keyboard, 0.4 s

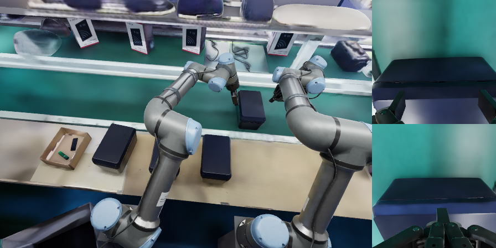R 527 870 782, -37 93 3, -10 -1 -99, 0. L 320 886 800, 37 93 -3, 8 0 100, 88. Camera 1022, 1 82 57, 100 -2 0

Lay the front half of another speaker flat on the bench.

R> d1 r7 L> a1 r7
